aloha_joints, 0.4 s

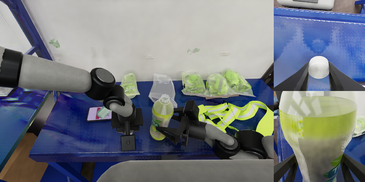R joints -29 76 -82 -130 25 -26 -1, 324 -16 99, 42 89 -17, 90 -43 1, 65. L joints -84 52 -103 -119 -33 -18 -54, 319 105 43, 0 2 -100, -9 100 2, 29. Torso joints 549. Base. Camera 66 62 505, 71 2 -71, 0 -100 -3
[-1.464, 0.913, -1.793, -2.070, -0.578, -0.311, -0.946, 0.32, -0.515, 1.333, -1.429, -2.265, 0.435, -0.450, -0.009, 0.72, 0.549, 0.000, 0.000, 0.000]

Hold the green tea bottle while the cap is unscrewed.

[-1.451, 0.876, -1.832, -2.038, -0.593, -0.286, -0.912, 0.00, -0.515, 1.333, -1.429, -2.265, 0.435, -0.450, -0.009, 0.27, 0.549, 0.000, 0.000, -0.001]
